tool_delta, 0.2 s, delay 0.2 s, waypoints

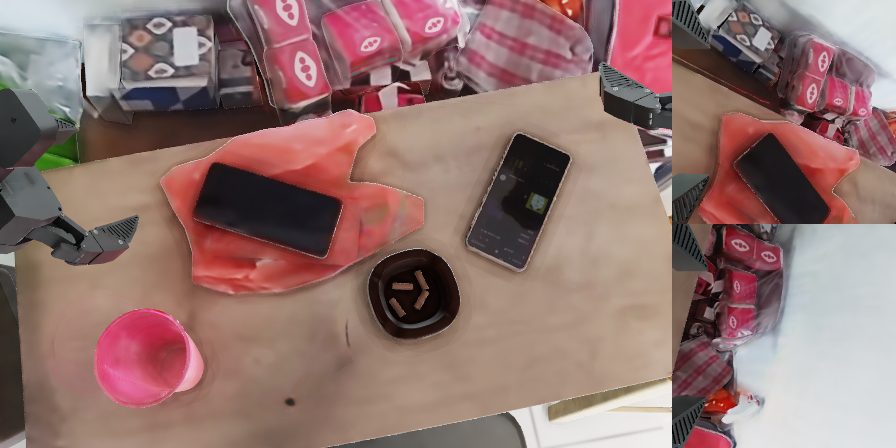R 316 615 374, -34 58 74, 91 -1 42, 108. L -241 662 247, 32 84 44, 58 20 -79, 108. Camera 782, 0 96 28, 100 0 0

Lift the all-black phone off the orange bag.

L534540531476482541500
